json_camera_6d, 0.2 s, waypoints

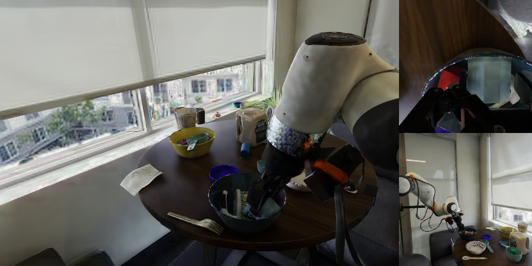R 139 152 512, -12 81 57, -73 32 -61, 62. Camera 412, -8 -92 -38
{"arm": {"position": [0.139, 0.152, 0.512], "rotation": [0.674, 0.490, -0.552, -0.729, 0.318, -0.607], "gripper": 0.062}}

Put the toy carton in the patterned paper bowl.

{"arm": {"position": [0.140, 0.151, 0.515], "rotation": [0.668, 0.506, -0.546, -0.735, 0.330, -0.593], "gripper": 0.062}}
